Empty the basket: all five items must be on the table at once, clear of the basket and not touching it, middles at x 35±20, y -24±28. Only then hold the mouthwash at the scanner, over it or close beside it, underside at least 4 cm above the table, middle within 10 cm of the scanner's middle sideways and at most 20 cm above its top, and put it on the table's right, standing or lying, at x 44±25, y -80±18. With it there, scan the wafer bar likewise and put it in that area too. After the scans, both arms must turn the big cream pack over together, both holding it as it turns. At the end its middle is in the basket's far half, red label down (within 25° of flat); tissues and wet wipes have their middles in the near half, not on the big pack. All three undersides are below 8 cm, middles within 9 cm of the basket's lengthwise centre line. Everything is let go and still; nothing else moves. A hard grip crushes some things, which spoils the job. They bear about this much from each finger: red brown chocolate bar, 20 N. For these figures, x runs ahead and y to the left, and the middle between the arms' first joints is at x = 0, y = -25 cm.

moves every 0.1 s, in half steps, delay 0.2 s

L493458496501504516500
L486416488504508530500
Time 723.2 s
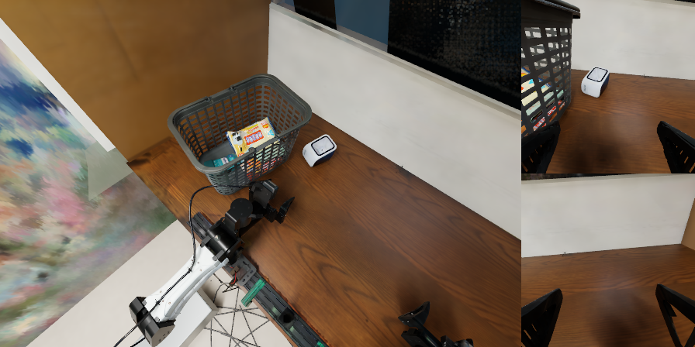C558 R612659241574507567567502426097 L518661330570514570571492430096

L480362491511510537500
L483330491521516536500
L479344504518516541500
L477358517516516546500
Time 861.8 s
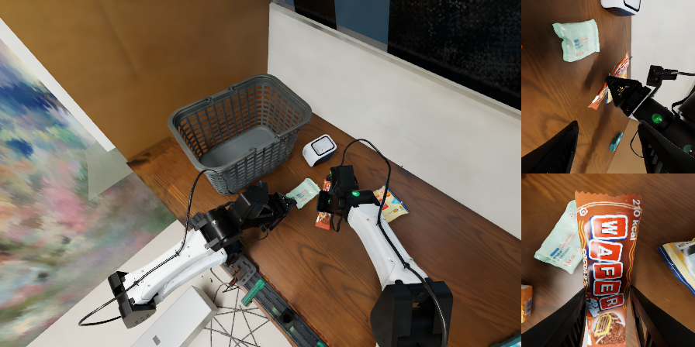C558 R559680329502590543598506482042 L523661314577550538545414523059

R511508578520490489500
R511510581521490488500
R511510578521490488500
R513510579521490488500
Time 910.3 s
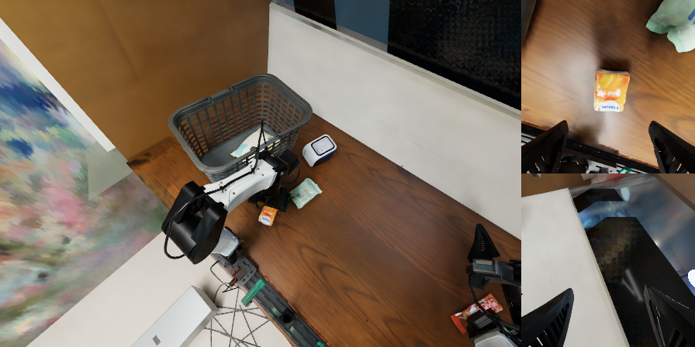C558 R625612284491470595523407473072 L508683324500600501595501470080

L503530500497494500500
L503528500497494500500
L503526500
L503526500496496501500
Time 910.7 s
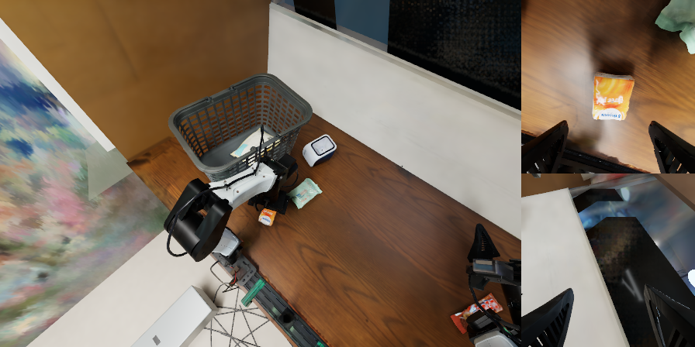C558 R625612284491470595523407473072 L507688324500600501596500471080

L503526500
L503520500
L501514499
L503510500
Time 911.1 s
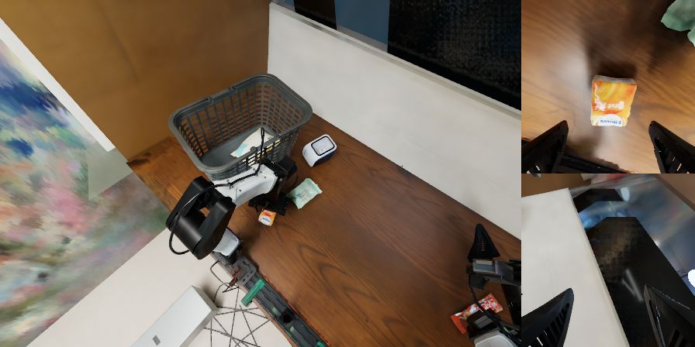C558 R625612284491470595523407473072 L507690324499600500596501471080

L504510501
L504510501
L504508501
L501506499
L503504500
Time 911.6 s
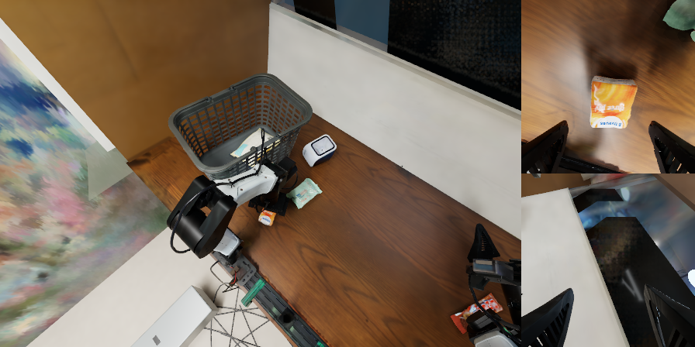C558 R625612284491470595523407473072 L508691324499600499596501471080

hold
hold
hold
hold
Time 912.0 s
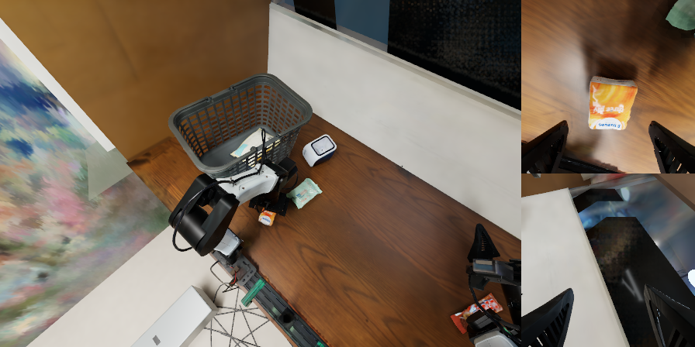C558 R624612284491470595523407473072 L508691324499600499596501472080

L499524499500508500500
L497550494500518500500
L494558491497518503500
L494548491497514503500
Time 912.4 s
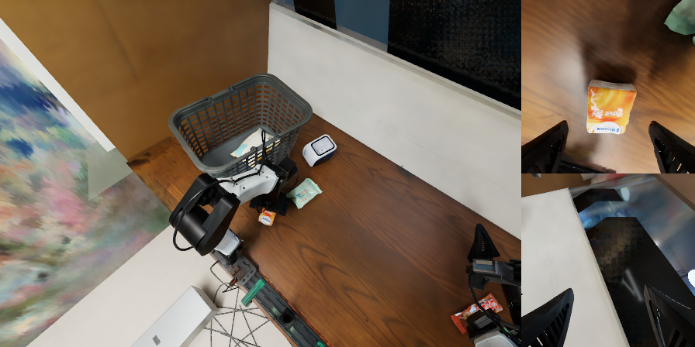C558 R624612284491470595523407473072 L508695325501600500596500471080

L500530497499510501500
L501518499499508501500
L501508499499508501495
L501504499500508500495
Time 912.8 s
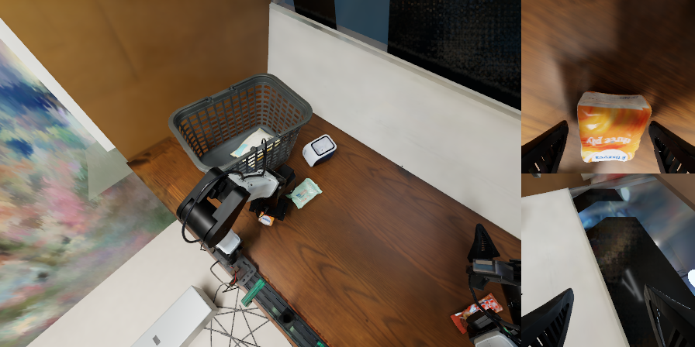C558 R624612284491470595523407473072 L508702324499600499595500468080

L501500499500508500492
L501500499500508500492
L501500499500506500492
L501500499500506500492
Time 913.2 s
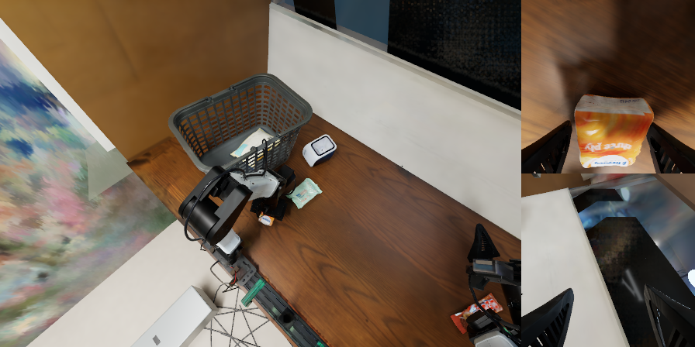C558 R624612284491470595523407473072 L508702324499600499595500468069

L501500499500506500492
L501500499500504500492
L501500499500502500492
L500500500500502500492
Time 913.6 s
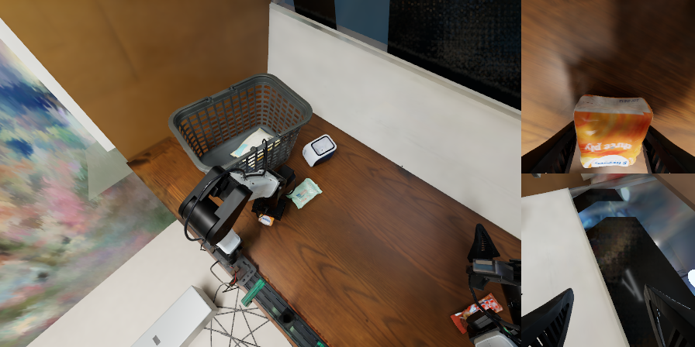C558 R624612284491470595523407473072 L508702324499600499594500466058

L500500500500500500492
L500500500500500500492
L500500500500500500495
L500500500500500500495
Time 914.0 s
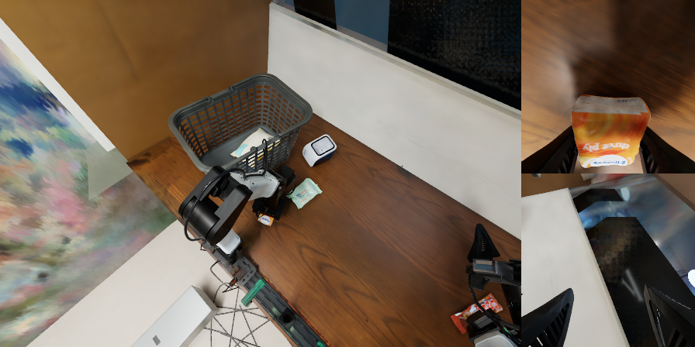C558 R624612284491470595523407473072 L508702324499600499594500465053

L504482504500500500506
L508464509
L513424513
L522388526509500494500
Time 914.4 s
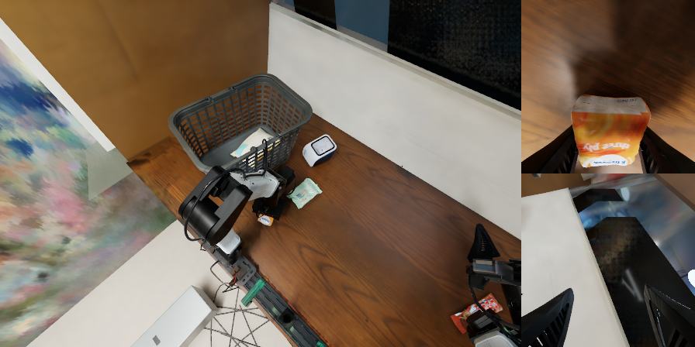C558 R624612284491470595523407473072 L506702322497600496594502465053

L528406532514500489500
L526442530514500489500
L514472517509500494500
L510478513506500494500
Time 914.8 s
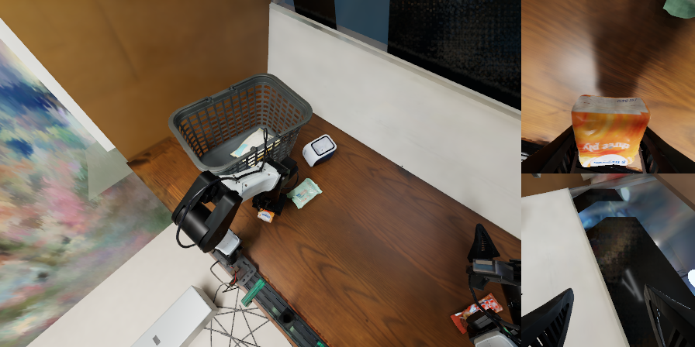C558 R624612284491470595523407473072 L508690324497600497594501465053

L511478514507500496500
L511478514507500496500
L511480514507500496500
L507486510504500496500
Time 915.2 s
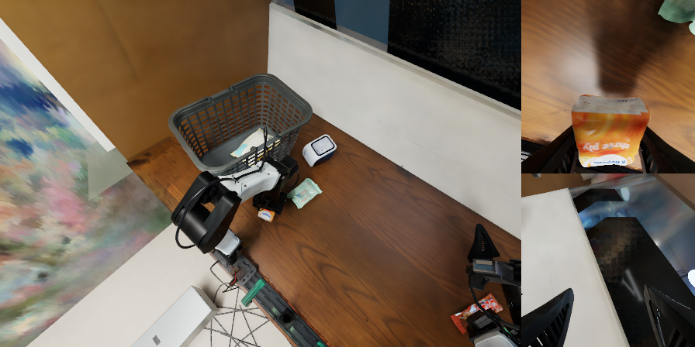C558 R624612284491470595523407473072 L509689325498600498594501465053

L504492504
hold
hold
hold
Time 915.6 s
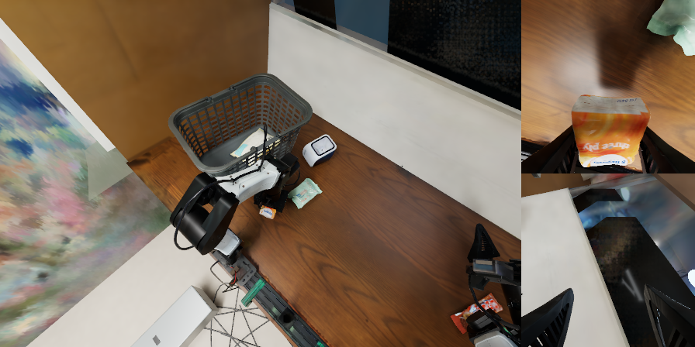C558 R624612284491470595523407473072 L509688326499600499594500465053

L500452506510504496500
L500404511520508492500
L505368520533514485500
L504362524538518485500
L495368521538520491500
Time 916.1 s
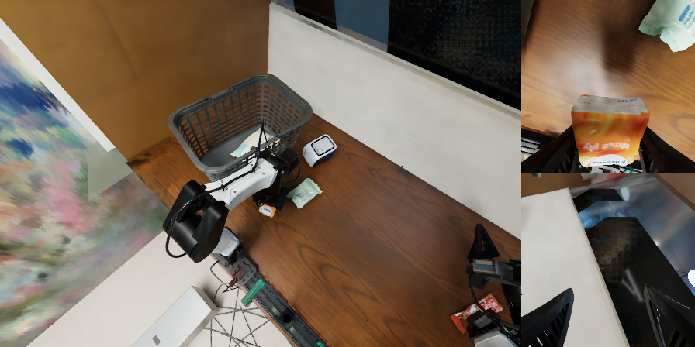C558 R624612284491470595523407473072 L510674326505600506593498463053

L490370521537520492500
L485370525537520495500
L483370531538520496500
L475374541538518499500
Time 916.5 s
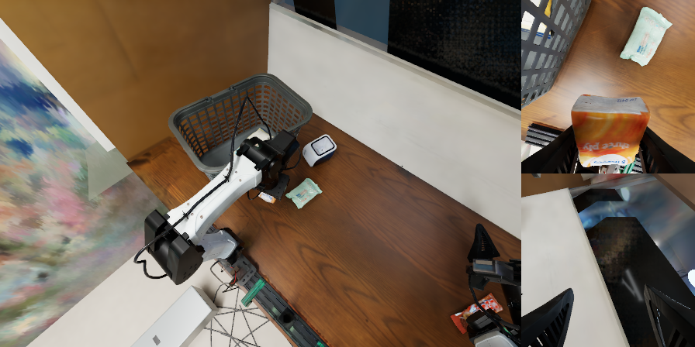C558 R624612284491470595523407473072 L509650327515596524588498453053

L467376549537516503500
L454388564535514510500
L446400580531514517500
L443442582519514523500
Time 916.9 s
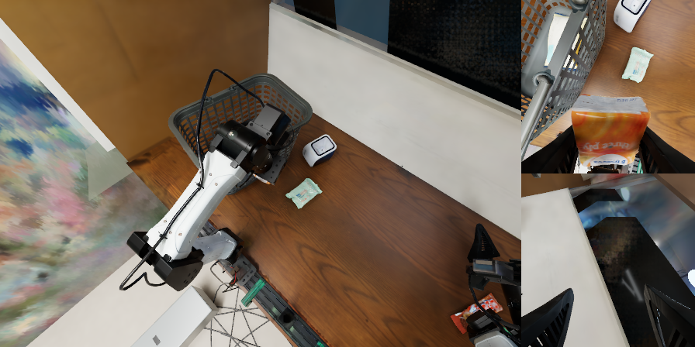C558 R624612284491470595523407473072 L504626334521587544585505448053

L448472578509514524500
L452492574504514524500
L469498555500514517500
L468510550498514516500
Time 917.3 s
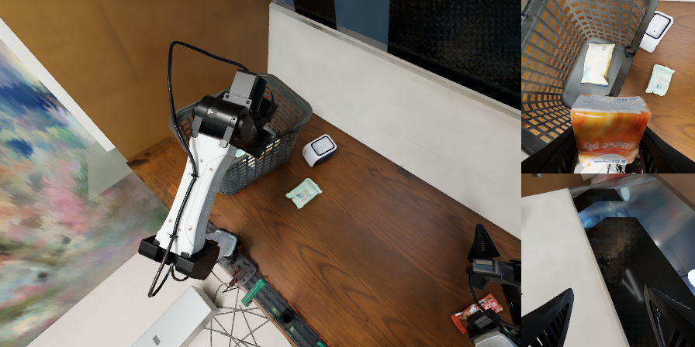C558 R624612284491470595523407473072 L493617347512584552584520449053

L461522557495514515500
L452532569493512518500
L468526559494512514500
L471538550491514511500
